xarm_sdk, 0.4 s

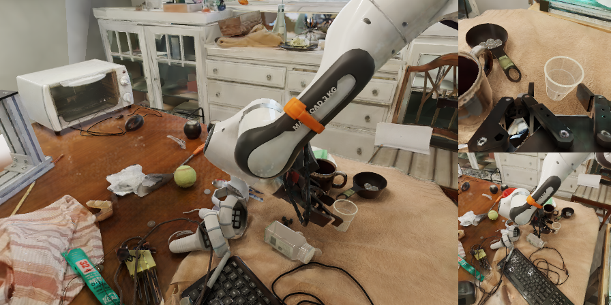R 440 -42 49, -73 -41 -55, -48 88 -1, 64. Camera 371 526 523, 46 -73 -51, -85 -52 -2
arm.set_servo_cartesian([439.7, -42.4, 49.3, -179.1, -56.5, -151.8])
arm.set_gripper_position(621)

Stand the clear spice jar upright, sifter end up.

arm.set_servo_cartesian([471.7, 0.8, 94.6, -174.0, -42.5, -162.9])
arm.set_gripper_position(618)
